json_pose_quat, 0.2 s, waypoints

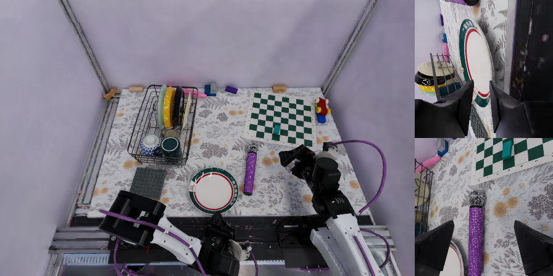R 247 -260 159, 94 7 -34, -16 -79 -59, 86. L 62 9 52, 80 -44 -41, -44 3 -90, 22. Camera -185 50 917, 57 0 -82, -1 -100 0
{"right": {"position": [0.247, -0.260, 0.159], "rotation": [0.209, -0.783, 0.243, -0.533], "gripper": 0.086}, "left": {"position": [0.062, 0.009, 0.052], "rotation": [0.233, -0.491, 0.680, -0.493], "gripper": 0.022}}

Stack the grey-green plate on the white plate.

{"left": {"position": [0.039, 0.013, 0.061], "rotation": [0.238, -0.500, 0.682, -0.478]}}
